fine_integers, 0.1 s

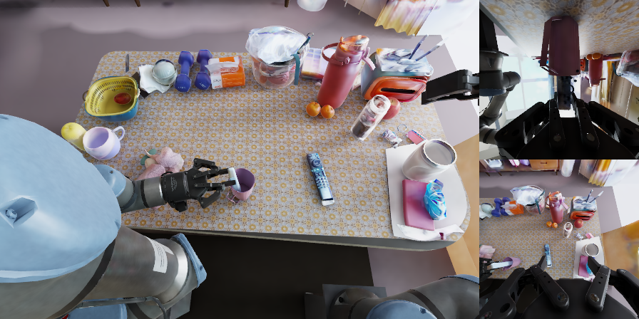R 374 -334 412, 44 1 -90, 0 -100 -1, 88. L 324 57 151, 26 -96 -4, 97 26 0, 30. Camera 78 5 757, 44 4 -90, 5 -100 -3
37383,-33418,41175,-30538,-55,-7115,8759,32352,5717,15059,10427,13538,-9929,2972

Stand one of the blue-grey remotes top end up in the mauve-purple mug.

37383,-33419,41177,-30538,-55,-7115,8760,32340,5723,14728,10430,13524,-9944,3
